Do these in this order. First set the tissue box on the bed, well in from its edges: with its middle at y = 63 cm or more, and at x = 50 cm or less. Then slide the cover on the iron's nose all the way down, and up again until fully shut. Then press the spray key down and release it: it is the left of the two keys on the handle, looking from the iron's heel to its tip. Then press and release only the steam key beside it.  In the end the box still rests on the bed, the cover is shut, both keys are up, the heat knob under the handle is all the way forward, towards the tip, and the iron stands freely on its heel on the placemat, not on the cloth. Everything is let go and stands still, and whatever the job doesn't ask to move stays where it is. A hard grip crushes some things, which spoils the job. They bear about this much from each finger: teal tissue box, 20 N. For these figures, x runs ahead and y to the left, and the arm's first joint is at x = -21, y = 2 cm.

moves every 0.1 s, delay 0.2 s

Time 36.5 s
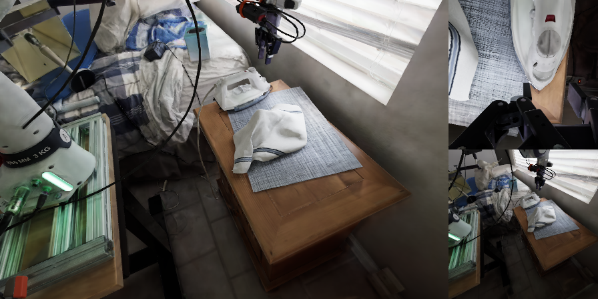C548 R523608444486599494460500592046e444500379

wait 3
R502513502
R503526503
R503536503499500499500
R505542504
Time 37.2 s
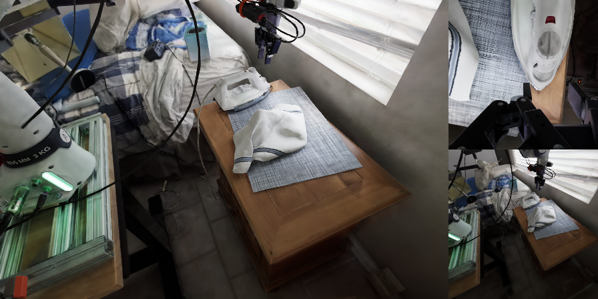C548 R523608444486599494460500592046e444500379

R506537505
R507532506
R509526508
R509522508
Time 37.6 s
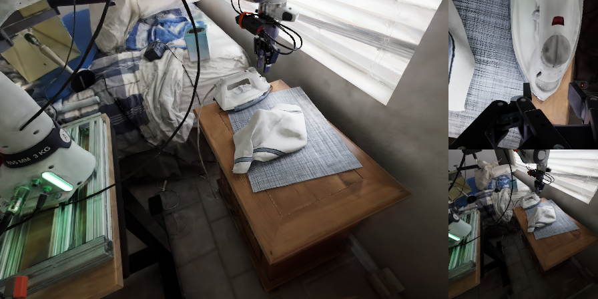C548 R522617443486599493460501592046e444504379

R509520508
R509518508
R509517508
R509517508
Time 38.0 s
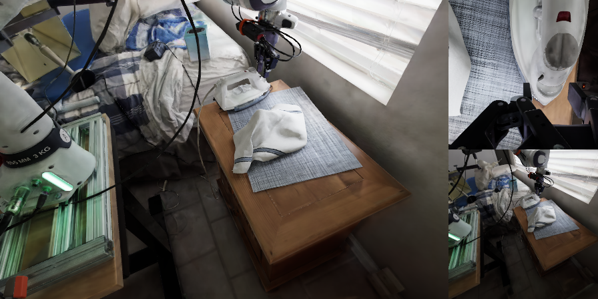C548 R522621443486599493460501592046e445507380

R508518507
R508518507
R508516507
R508513507
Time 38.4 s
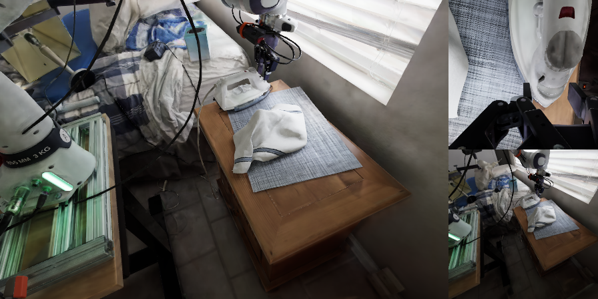C548 R522624443486599493460501592046e445509380

R508510507
R508508507
R508508507
R508508507
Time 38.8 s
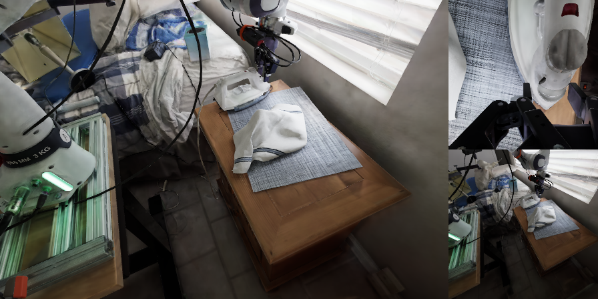C548 R522625444486599493460501592046e446511380

R507507507
R508503507
R508497507
R507492505
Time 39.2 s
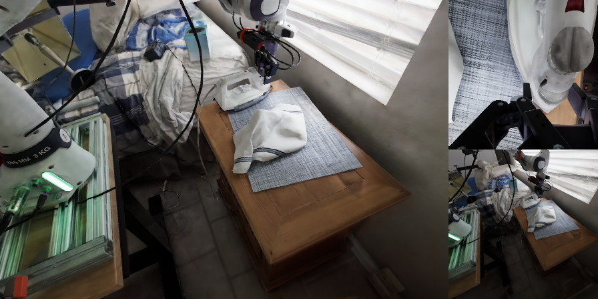C548 R522629444486599493460501592046e446513381

R504491502
R501493499
R499496498
R498499497
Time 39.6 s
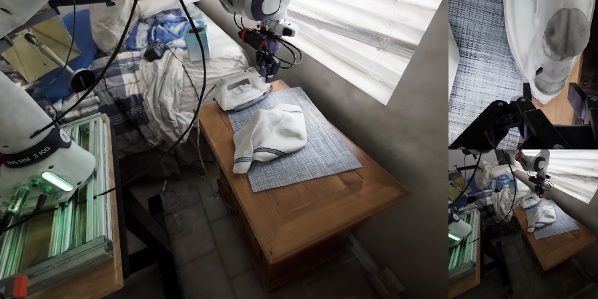C548 R524628446488599494460501592046e446516381

R498499497
R498499497
R498499498
R498499498
R498499498
R498499498
R498499498
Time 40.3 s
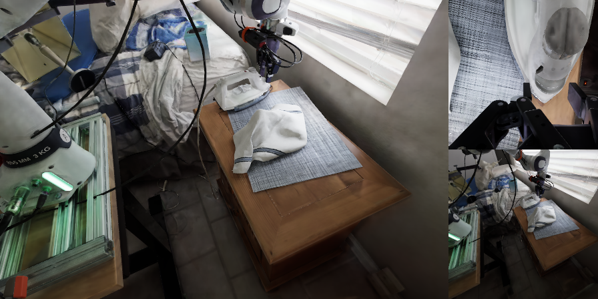C548 R525628446487599493460501592046e446516381

R498499498
R499498499
R500497499
R500498500
hold
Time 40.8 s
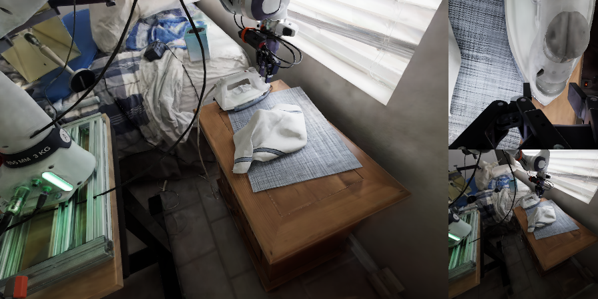C548 R524628445487599493460501592046e446515381

hold
hold
hold
R501501501501500500478
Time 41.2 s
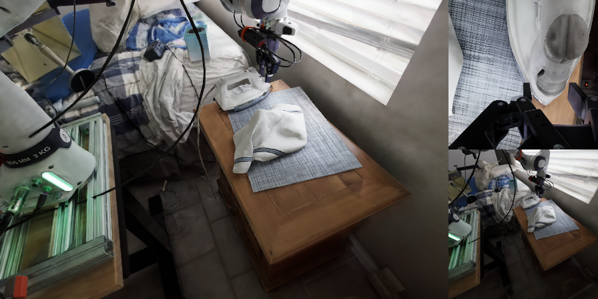C548 R524627445487599493460502592046e446515381

R501501502501500500478
R501501502501500500479
R500501501501500500492
R500501501501500500492
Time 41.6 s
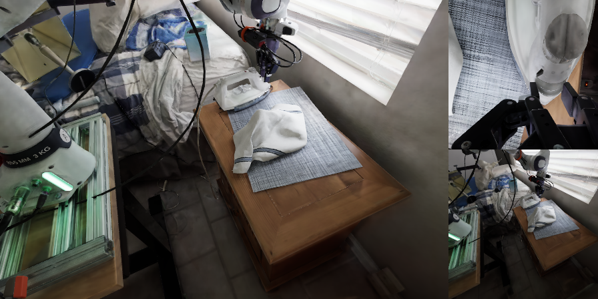C548 R524627445487599493460502592032e446515381

R500501501501500500492
hold
hold
hold
hold
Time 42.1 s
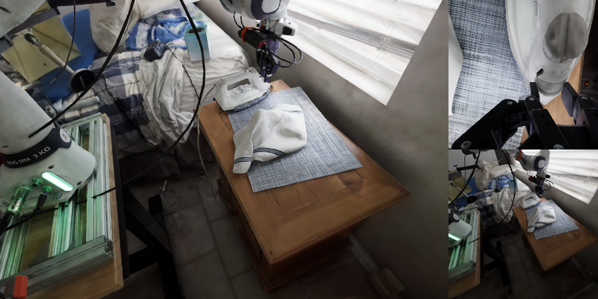C548 R524627445487599493460501592032e446514381

R501502501
R503504502
R505507503
R506510504
R507510504
R508512505
R509514505
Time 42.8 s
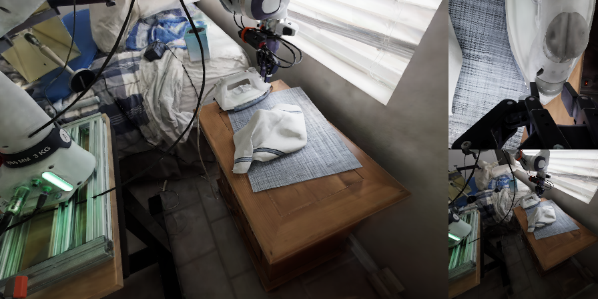C548 R524628445487599493461501592032e446515381

R509514505
R510514505
R510515505
R508513505
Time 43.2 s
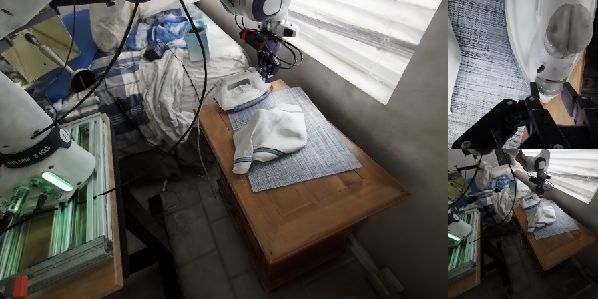C548 R525629445488599494461501592032e446517381

R507511504
R506509504
R504507503
R504506503
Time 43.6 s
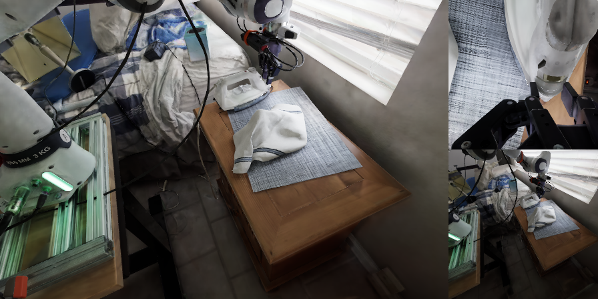C548 R526631446487599494461501592032e446521381

R504506503
R503506503
R503505503
R503504502
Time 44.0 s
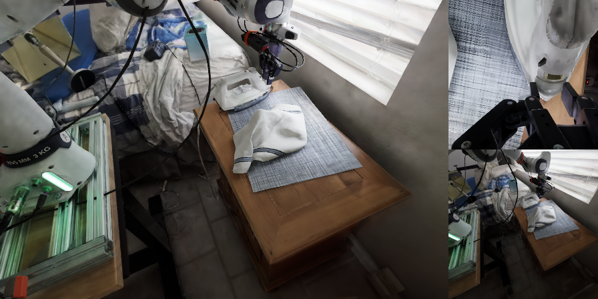C548 R527631446487599493461501592032e446523381

R503504502
R503504502
R503504502
R501501501
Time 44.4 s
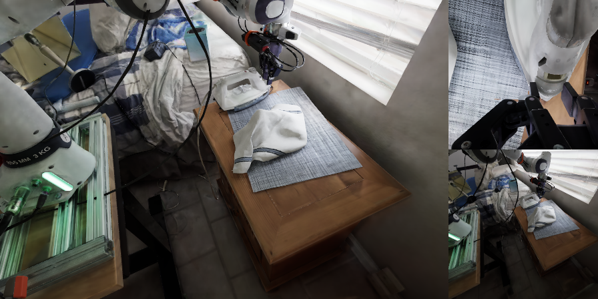C548 R527631446487599493461501592032e447524381

R498498500
R496494499
R494491499
R492488498
R490486497
R489484497
R489483497
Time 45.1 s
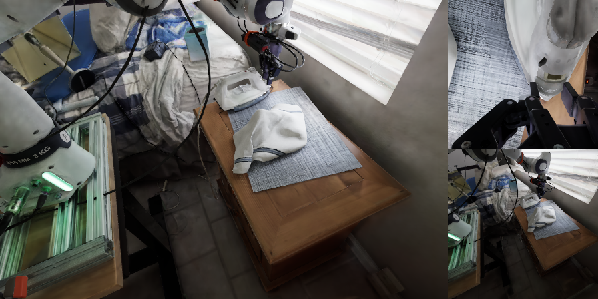C548 R527631446488599494461501592032e447522381

R491484497
R493484498
R495485499
R496486500
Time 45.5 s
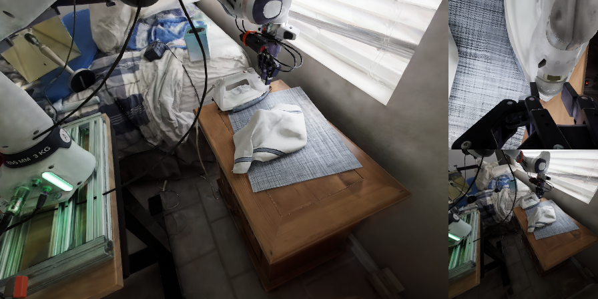C548 R525631445487599494461501592032e446518381

R497486501
R497486501
R497487501
R499489501
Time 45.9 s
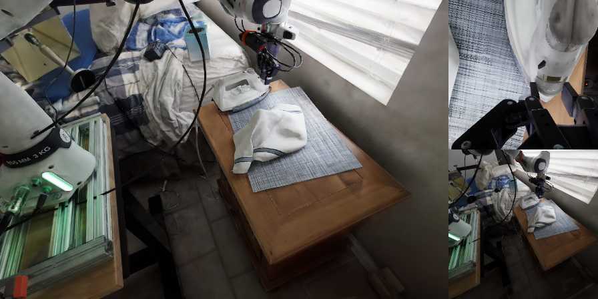C548 R524630445487599494461501592032e446517381

R501491502
R503495503
R505497503
R506499503
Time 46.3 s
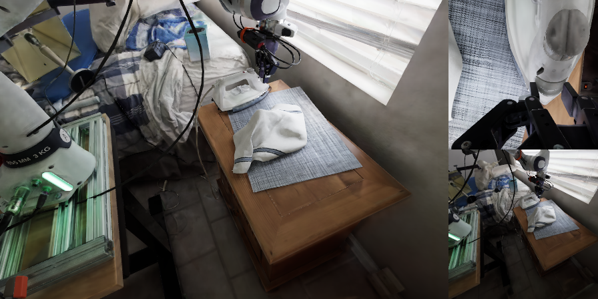C548 R522627444486599493460501592032e446513381

R506500502
R506500502
R505500502
R504500501
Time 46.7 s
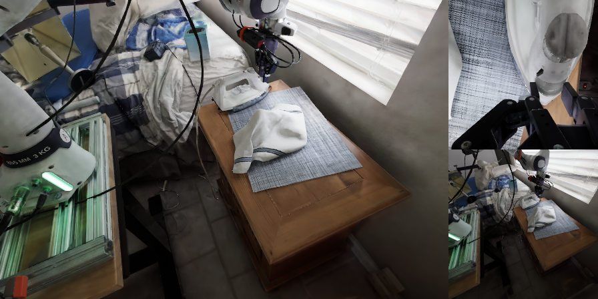C548 R523627445486599493460501592032e446513381

R504500501
R504500500
R503500500
R502501500
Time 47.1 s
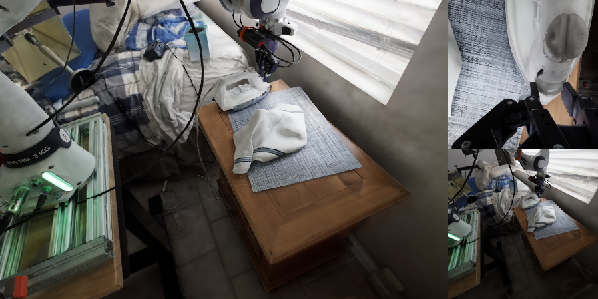C548 R523627445487599494460501592032e446513381

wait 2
R500502500
R500502500
R500502500
R500502500499500500514
R500502500499500500512
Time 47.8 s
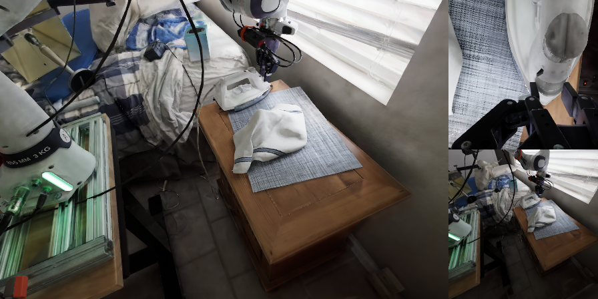C548 R524627445487599494460501592032e446513381

R500502500500500500512
R498503500
R495505499
R495506498
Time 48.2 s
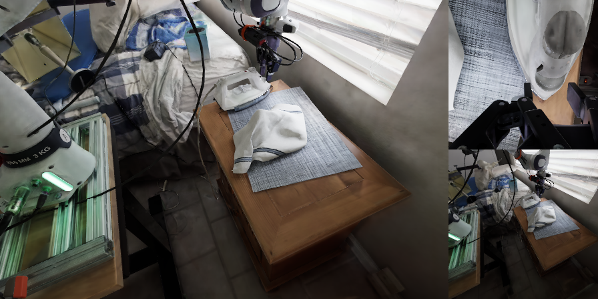C548 R525626445489599494460501592044e445513381

R495504499
R496502500
R497500500
R498499501
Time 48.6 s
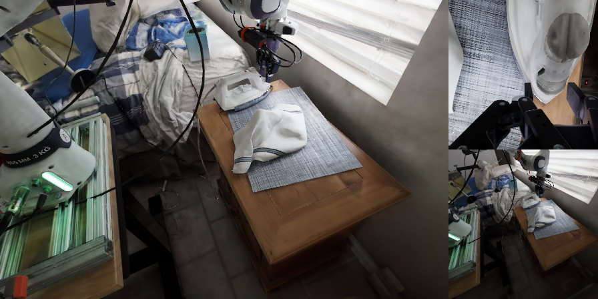C548 R524627445488599493460502592043e446514381

R498498501
R499480501
R501463502
R498446498501501497492
R493435493503501494492
R483444484503501492482
